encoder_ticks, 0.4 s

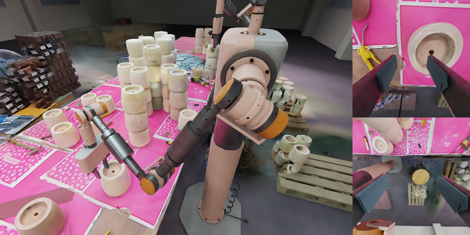R joints 40 14 6 -121 127 121 58, 185 -486 550, -2 1 -100, 0 -100 -1, 78. L joints -118 -82 108 -94 -17 119 -21, 511 411 182, 0 1 -100, -1 -100 -1, 48. Camera 53 746 806, 26 -77 -58, -95 -32 0
2501,2211,2119,669,3494,3427,2703,78,700,1117,3281,976,1854,3399,1813,48

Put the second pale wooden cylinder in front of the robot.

2497,2223,2115,668,3491,3421,2700,78,690,1115,3275,970,1850,3410,1810,49
